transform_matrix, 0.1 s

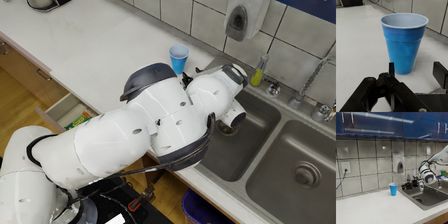R 700 64 264, 42 87 -26, 90 -43 0, 60. Camera 37 -351 1098, 44 36 -83, 63 -78 0
matrix: 0.111 0.902 0.417 0.700 0.231 -0.432 0.872 0.064 0.966 -0.001 -0.257 0.264; gripper: 0.060

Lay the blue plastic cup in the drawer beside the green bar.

matrix: 0.110 0.905 0.411 0.702 0.233 -0.426 0.874 0.070 0.966 0.000 -0.258 0.263; gripper: 0.088
